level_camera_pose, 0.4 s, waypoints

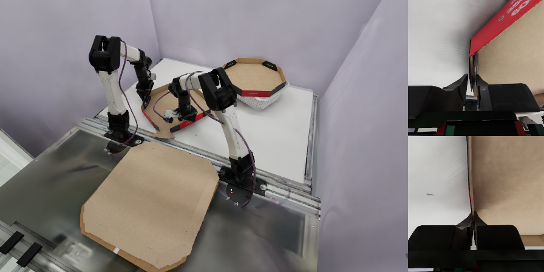R -61 715 751, 1 100 -1, -59 2 81, 1. L -340 709 922, 0 100 1, 99 0 -14, 19. Camera 735, 0 74 67, 100 0 0
R485679438501600499441502581001 L415677480500600501599500486019

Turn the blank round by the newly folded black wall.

R485679438502600498441503581000 L415680479500600498599500486000
